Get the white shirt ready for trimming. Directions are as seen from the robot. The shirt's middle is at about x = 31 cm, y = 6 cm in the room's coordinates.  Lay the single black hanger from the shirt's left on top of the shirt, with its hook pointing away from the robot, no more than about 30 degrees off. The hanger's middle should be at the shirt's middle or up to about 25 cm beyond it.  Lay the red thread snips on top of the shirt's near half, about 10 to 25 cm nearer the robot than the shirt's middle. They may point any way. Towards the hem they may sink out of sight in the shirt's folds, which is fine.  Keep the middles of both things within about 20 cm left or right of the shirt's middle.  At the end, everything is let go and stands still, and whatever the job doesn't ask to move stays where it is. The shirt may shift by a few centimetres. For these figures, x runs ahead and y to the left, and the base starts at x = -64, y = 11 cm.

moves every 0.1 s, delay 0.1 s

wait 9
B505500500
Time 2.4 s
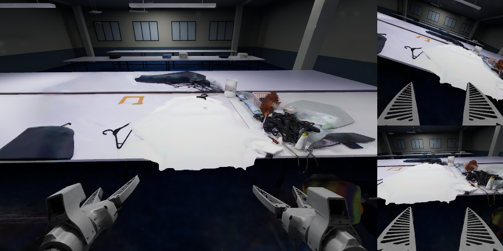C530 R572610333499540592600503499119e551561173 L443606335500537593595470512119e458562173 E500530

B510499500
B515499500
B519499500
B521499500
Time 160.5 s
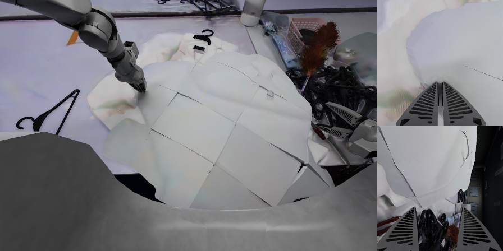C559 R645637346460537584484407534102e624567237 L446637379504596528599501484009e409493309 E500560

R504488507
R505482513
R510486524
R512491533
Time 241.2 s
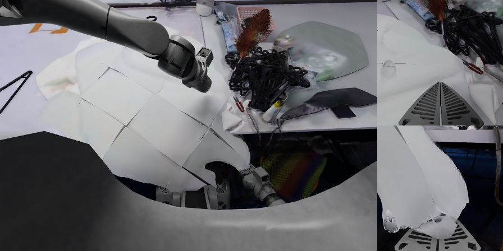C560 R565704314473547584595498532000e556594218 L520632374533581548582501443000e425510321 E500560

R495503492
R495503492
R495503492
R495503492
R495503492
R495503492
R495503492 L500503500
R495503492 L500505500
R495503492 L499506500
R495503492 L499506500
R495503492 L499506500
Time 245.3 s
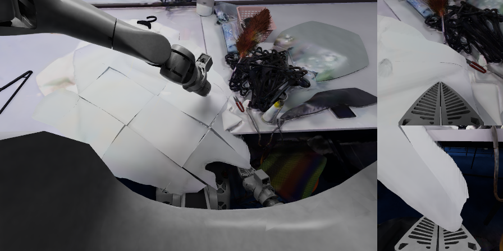C560 R565704310474547584595500530000e554594218 L520638374533581548582500443000e427514322 E500560

R499502497
R498502498
hold
hold
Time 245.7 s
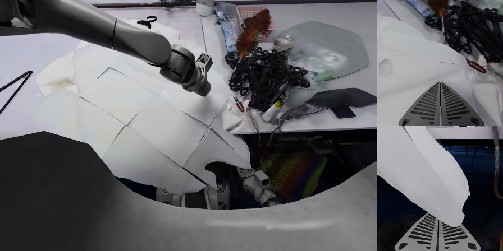C560 R565705309473548583595500530000e554594218 L520638374533581548582500443000e427514322 E500560

hold
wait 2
L500501500
L500502501
L500503500
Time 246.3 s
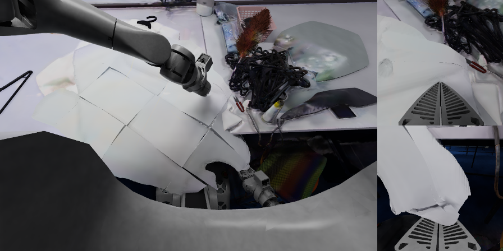C560 R565705309473548583595500530000e554594217 L520638374533581548582501443000e427514322 E500560

L500503500
L500503500
L500503500
L500502500
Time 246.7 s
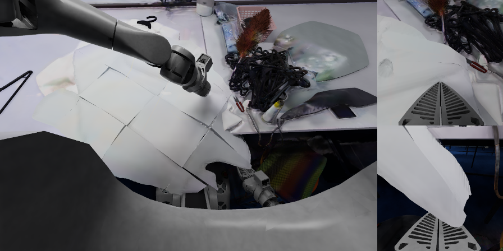C560 R565705309473548583595500530000e554594217 L520638375533581548582501443000e427514322 E500560

L500502500
L500502500
L500502500
L500502500
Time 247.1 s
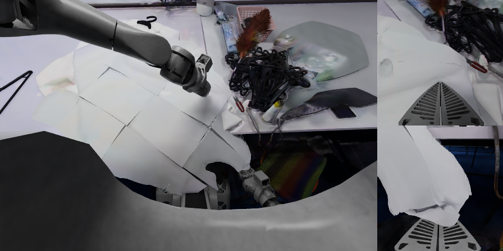C560 R565705309473548583595500530000e554594217 L520638375533581548582501443000e427514322 E500560

L500502500
hold
hold
L500500500
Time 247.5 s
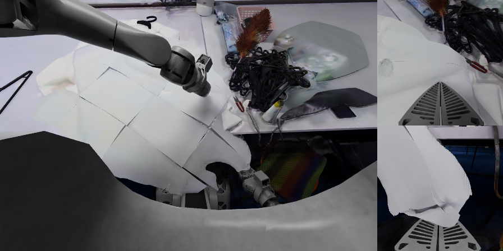C560 R565705309473548583595500530000e554594217 L520639375533581548582501443000e427514322 E500560

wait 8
R501500499 L501501498
R501500497 L501501496
R501500495 L501501494
R502499496 L501502494
R502499497 L502502494
